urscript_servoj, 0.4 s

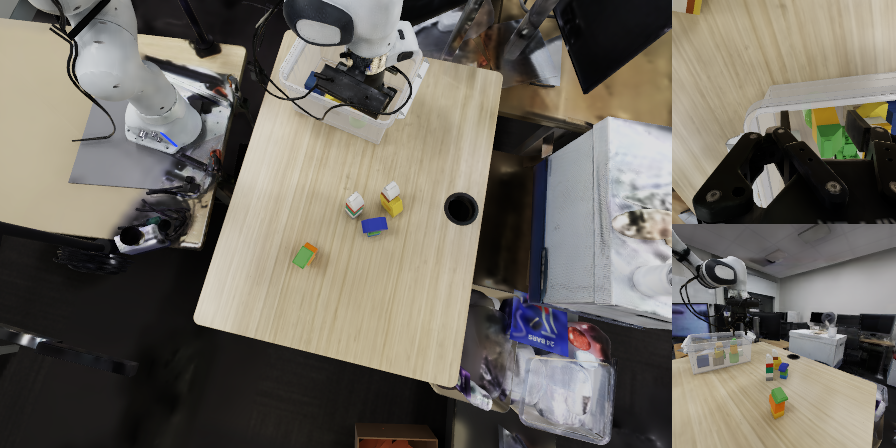R joints 16 0 -18 -125 3 126 -69, 540 -12 182, 2 3 -100, -92 40 -1, 56. Camera 531 -458 876, -3 22 -98, 99 12 0
servoj([0.2864, -0.0068, -0.3224, -2.1765, 0.0537, 2.2074, -1.2084])
rq_move(91)

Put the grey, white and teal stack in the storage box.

servoj([0.2085, 0.0533, -0.3899, -2.1245, 0.0449, 2.1906, -1.2343])
rq_move(92)
